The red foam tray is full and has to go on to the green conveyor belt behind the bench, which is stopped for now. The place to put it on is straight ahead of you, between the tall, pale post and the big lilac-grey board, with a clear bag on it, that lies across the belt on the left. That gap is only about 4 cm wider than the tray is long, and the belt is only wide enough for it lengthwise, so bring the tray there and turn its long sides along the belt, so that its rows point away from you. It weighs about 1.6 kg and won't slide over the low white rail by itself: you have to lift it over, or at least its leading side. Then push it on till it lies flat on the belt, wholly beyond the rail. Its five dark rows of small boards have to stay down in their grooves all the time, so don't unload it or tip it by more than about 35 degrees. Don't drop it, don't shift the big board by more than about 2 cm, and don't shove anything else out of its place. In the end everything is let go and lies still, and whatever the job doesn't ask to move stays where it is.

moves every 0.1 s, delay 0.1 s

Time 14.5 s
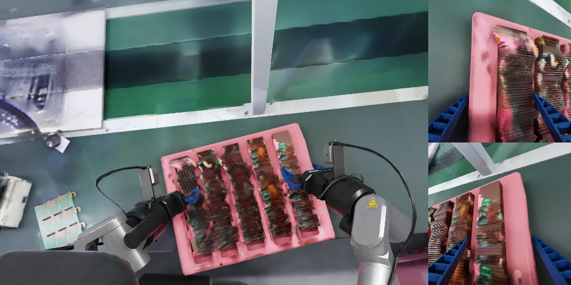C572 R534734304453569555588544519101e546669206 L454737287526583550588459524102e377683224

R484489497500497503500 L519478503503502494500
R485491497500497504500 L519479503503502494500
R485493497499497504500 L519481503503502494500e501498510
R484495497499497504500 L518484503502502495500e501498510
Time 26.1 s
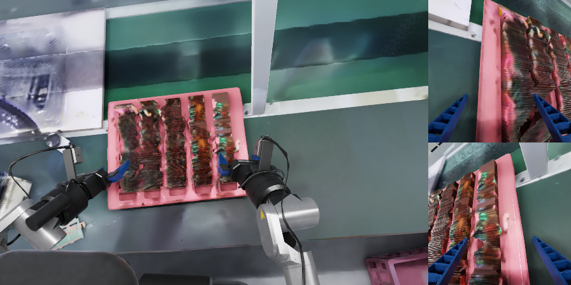C572 R492734313462564567589546507101e528679202 L404734307529568567589455506102e344665211

R501500486 L503500485503498500500
R500499489 L502500489503498500500
R500499489501500500500 L502500488503498500500
R501499488 L502500486503498500500
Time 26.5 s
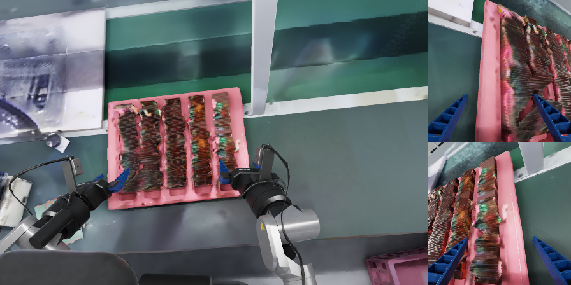C572 R493734308463563568589545507101e528678196 L404733302527564572589456506102e348667201

R501500486501500500500 L502500485504498500500
R500499486502501500500 L501500486504498500500
R500500485 L502500485503498500500
R500500485 L502500485503497501500
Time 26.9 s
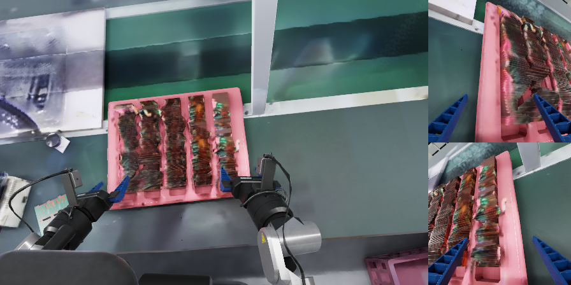C572 R494733303464562570589544507101e528676190 L405733296525560576589456506102e353668191

R500499490501500499500 L502500489503498500500
R500500490502499499500 L502501489503499500500
R499500488503499499500 L500501487504500502500
R500502486502499498500e497495485 L501503485504500502500
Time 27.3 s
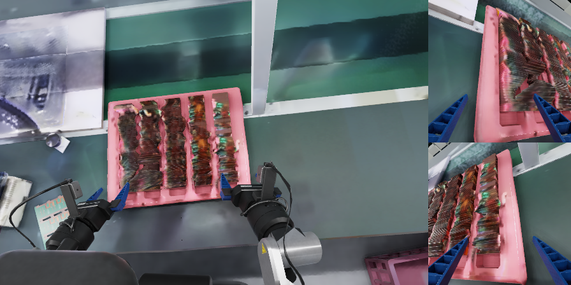C572 R494733298464561571590543508101e528674185 L405733291523556580590456505102e359668183

R499501486501499498500 L501503487503500502500
R499500489502500499500 L501503488503500502500
R500500492 L500502491
R499502491502498498500 L500503491502501502500
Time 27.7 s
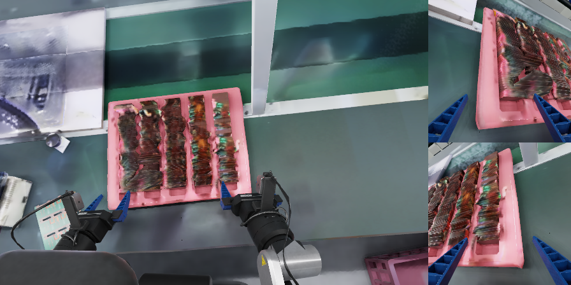C572 R494734293465560572591541510101e527672180 L406733286522552582591459502102e364667175

R499502493503497497500 L501502493503503503500
R498503492502497498500 L501504492502502503500
R499503493502497498500 L501503493503502503500
R499503493502497497500 L501503494502502502500
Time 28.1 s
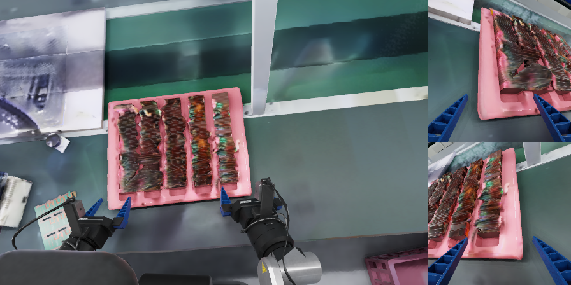C572 R494734291465558573592537515101e529670178 L406734283523550584593462497102e367666172

R499503494502498498500 L500504494501502502500
R499502494502498498500 L501502495502502502500
R499502496 L500502497
R498501497501499499500 L500502498501501502500
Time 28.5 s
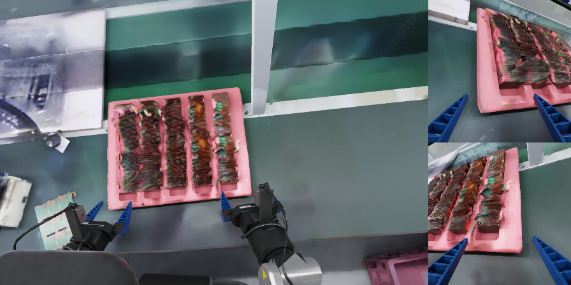C572 R494735288464557574592534518101e532668177 L407735281524548584593465493102e369665170

R499501497502498498500 L501502497502503503500
R499503495502497498500 L501503496502503502500
R499503495502498498500 L500503496501502502500
R498503495502498498500 L501503496501502503500
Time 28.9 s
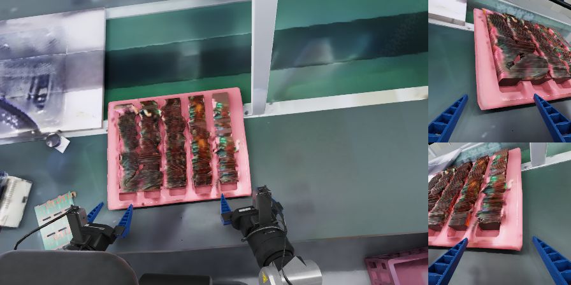C572 R494736287464556575593530522101e533667177 L407735280526547584594468489102e370665169

R498502496502497498500 L502502496502503503500
R499503496502497497500 L501503496502502502500
R499502496502498497500 L500503496502502502500
R498502496502498498500 L501503496501502502500
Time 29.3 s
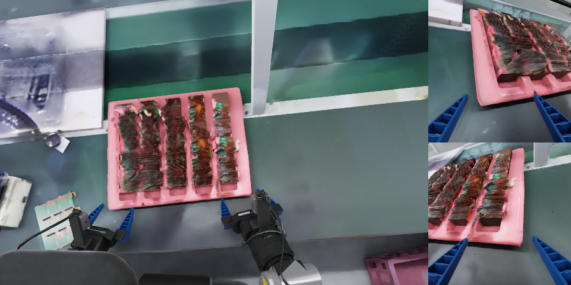C572 R494737286464555575593526526101e535666177 L407736278528545585595472484102e371664168

R499502496 L500502497501502502500
R499501498
hold
hold
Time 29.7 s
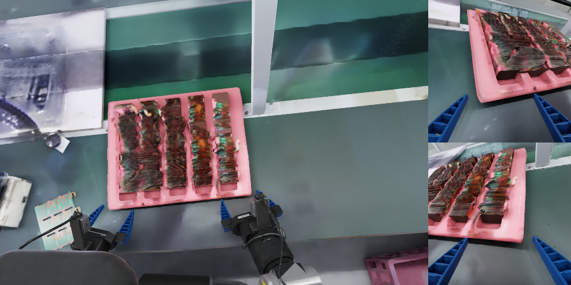C572 R494737285463554575593525527101e536665177 L407737277529545585595474482102e371664168

hold
R498500500 L502501500
R496500500500499500500 L504501500
R493499500 L507501500500499500500
R491498501501498500500 L509501499
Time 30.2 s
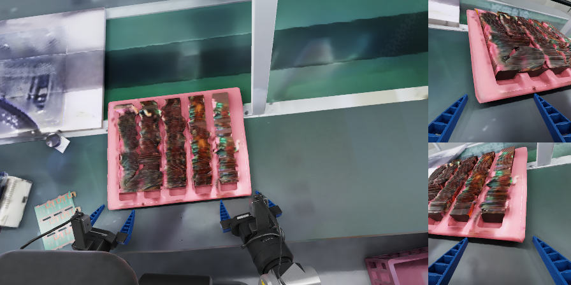C572 R493737284463555575593525528101e536665177 L408737277528545585595474482102e372664168

R491497501 L510499499
R491497500 L509498500
R491495500 L510496501
R489494500 L513494501
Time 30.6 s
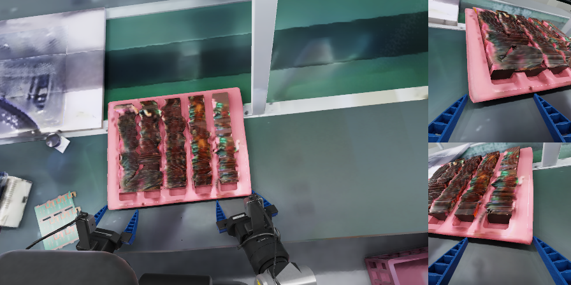C572 R490737284463555575593523529101e534666176 L410737277526546585595475484102e375665167

R487493501 L516492501
R484492501 L518491502
R484490504 L518490505501501497500
R483489507501499503500 L518488508501501497500
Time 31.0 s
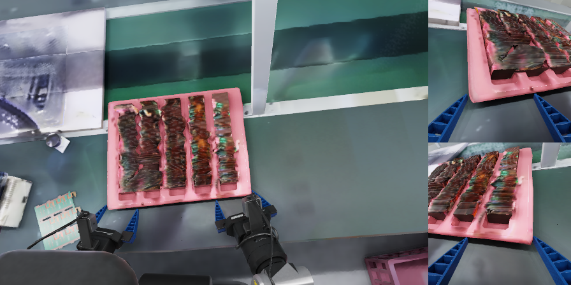C572 R490737284464556575593522528101e530667175 L410737277524548585596477486102e375665167

R483487512502500503500 L518486512502502497500
R483486515502500504500 L518485515503503496500
R483488516502500504500 L518487516504503495500
R483489517502500504500 L518488517503502495500
